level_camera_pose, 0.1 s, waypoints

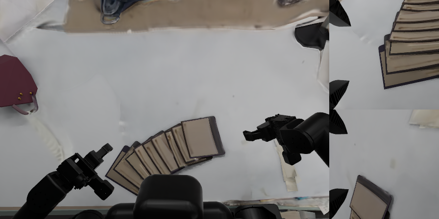R 335 1032 427, -21 87 44, -88 4 -48, 94. L -261 1047 320, 14 85 51, -71 45 -55, 94. Camera 1198, -2 90 44, 100 2 0
R584758357479587544412504452094 L435762330514585551429545445094

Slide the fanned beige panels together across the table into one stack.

R580760357482590539420510441094 L437763325512588546419536453094
